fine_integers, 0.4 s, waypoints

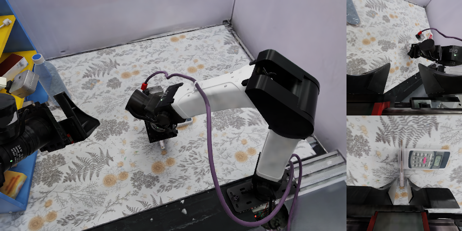R 251 -76 27, 47 0 -88, -1 -100 -1, 30. L 217 116 232, 69 -53 -48, -29 -82 49, 84. Camera -137 3 702, 55 -17 -82, -31 -95 0
25100,-7608,2711,-30450,181,-7590,3019,21722,11615,23175,22862,-705,10969,8380

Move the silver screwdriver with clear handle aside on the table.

25143,-7703,2284,-30562,304,-7633,3000,21719,11611,23159,22860,-692,10971,8380
